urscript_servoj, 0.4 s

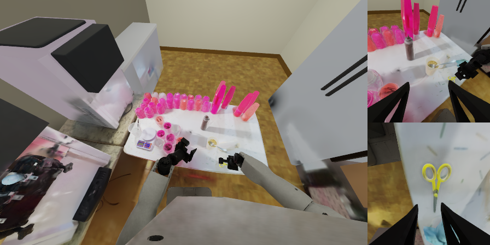R joints 4 -44 38 88 33 -33 54, 333 -305 68, -1 0 -100, 99 -16 -1, 39. L joints -27 13 -15 -122 1 30 26, 384 19 353, 61 -65 -45, -66 -73 16, 66. Torso joints -74. Base. Head 0 58. Camera 158 61 1002, 53 1 -85, 1 -100 0
servoj([0.0694, -0.7658, 0.6705, 1.5441, 0.5846, -0.5763, 0.9375]) # right
rq_move(146) # right
servoj([-0.4695, 0.2311, -0.2665, -2.1245, 0.0191, 0.5317, 0.4460]) # left
rq_move(69) # left
set_torso([-0.074])
set_base([0.000, 0.000, 0.0000])
set_head([0.0000, 1.0161])

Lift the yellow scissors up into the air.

servoj([0.0538, -0.7373, 0.6776, 1.4907, 0.5904, -0.5563, 0.9199]) # right
rq_move(143) # right
servoj([-0.4642, 0.2350, -0.2608, -2.1245, 0.0193, 0.5302, 0.4460]) # left
rq_move(96) # left
